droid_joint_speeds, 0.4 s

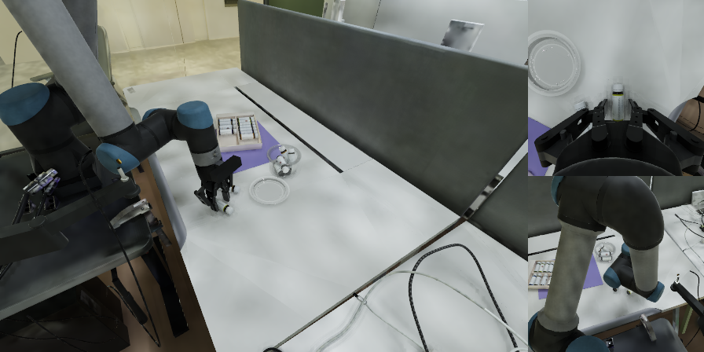R joints -236 -59 133 -171 -91 10, 364 -305 31, 5 -12 -99, -91 -41 0, 42. Camera 218 -810 583, 38 64 -66, 86 -51 0

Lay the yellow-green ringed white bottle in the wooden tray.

[0.00, -0.01, 0.00, 0.01, 0.00, 0.00, 0.89]
